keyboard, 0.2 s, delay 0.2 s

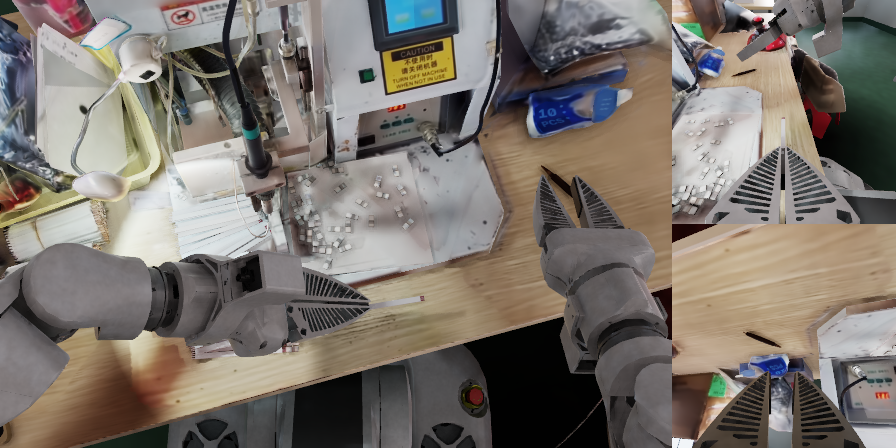R 259 738 305, 1 55 84, -100 0 2, 30. L 24 770 175, 75 65 12, 16 -1 -99, 1. Camera 798, 0 94 33, 100 0 0

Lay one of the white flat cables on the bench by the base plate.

R> z2 L> d7 f5 w1 x1
